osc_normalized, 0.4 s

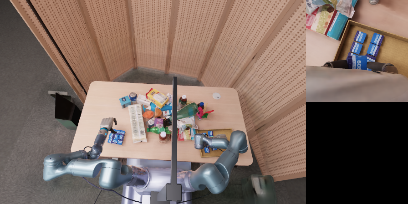R 312 -387 136, 37 29 -88, 46 -88 -10, 31, tips -26 95 111, -45 125 133, -46 75 91, -54 66 72, -70 68 55. L 327 325 191, 4 -45 -89, 98 18 -5, 51, tips -3 88 124, 12 133 140, 18 75 88, 38 80 89, 57 85 83. Camera -96 35 1308, 51 3 -86, 7 -100 1

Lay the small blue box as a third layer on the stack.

[0.357, 0.332, 0.359, 0.297, -0.507, 0.463, 0.76, 0.000, 0.000, 0.000, 0.000, 0.000, 0.000, 0.000, 0.000, 0.000, 0.000, 0.000, 0.000, 0.000, 0.000, 0.000, 0.191, -0.455, 0.307, -0.417, 0.244, 0.171, -0.16, 0.000, 0.000, 0.000, 0.000, 0.000, 0.000, 0.000, 0.000, 0.000, 0.000, 0.000, 0.000, 0.000, 0.000, 0.000]
